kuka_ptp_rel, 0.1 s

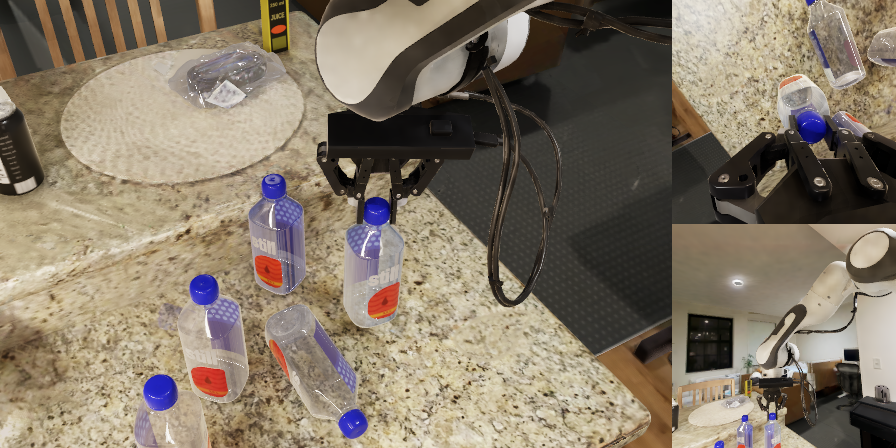R joints 18 5 -11 -130 3 136 36, 526 66 204, 0 1 -100, 50 87 1, 32. Camera 23 421 741, 64 -38 -67, -51 -86 0

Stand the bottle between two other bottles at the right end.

PTP_REL {A1 -0.10, A2 -0.03, A3 0.09, A4 0.01, A5 -0.02, A6 -0.01, A7 0.02}
GRIP(0.0)
